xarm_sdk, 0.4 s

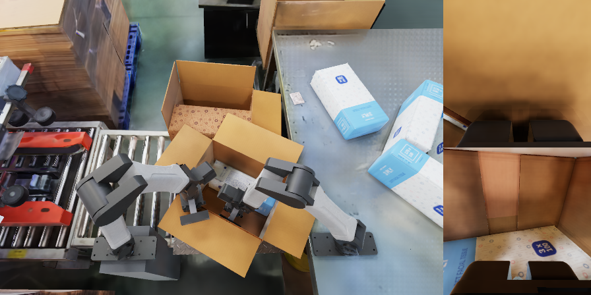R 236 -34 147, 29 17 -94, 45 85 29, 0. L 211 150 276, 5 -2 -100, -21 98 -3, 0. Camera -122 46 1212, 48 -1 -88, -2 -100 0
right.set_servo_cartesian([236.4, -33.7, 146.8, 163.0, 9.7, 149.0])
right.set_gripper_position(0)
left.set_servo_cartesian([210.6, 150.2, 276.3, -178.5, 2.4, -167.7])
left.set_gripper_position(0)

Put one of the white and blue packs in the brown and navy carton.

right.set_servo_cartesian([230.2, -29.4, 151.7, 162.9, 8.6, 148.0])
left.set_servo_cartesian([202.9, 147.3, 290.8, -177.4, -0.5, -166.8])
